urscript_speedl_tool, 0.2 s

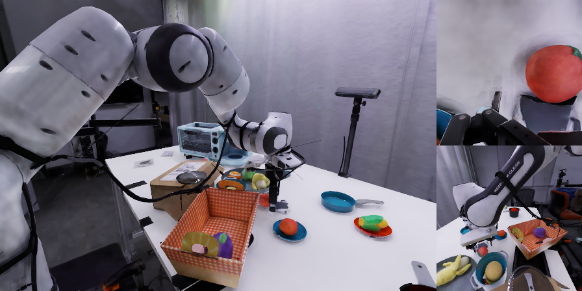R 189 436 709, -3 100 -1, 31 1 95, 88. Camera 446, -1 27 96, 100 4 0

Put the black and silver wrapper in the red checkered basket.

speedl(in_tool([-0.002, 0.001, 0.000, 0.02, 0.00, 0.00]), a=5)
rq_move(0)
